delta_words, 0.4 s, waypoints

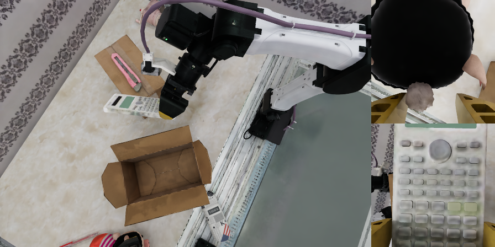R -56 478 146, -52 64 -57, 6 69 72, 77. L -157 653 -246, -5 99 12, -31 -13 94, 41. Camera 767, -2 98 21, 100 2 0

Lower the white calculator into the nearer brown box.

R right 15 up 12 near 85 tipnear 9 ccw 12 tipright 1 close 41 L right 24 up 58 away 6 tipaway 1 ccw 2 tipright 3 open 1
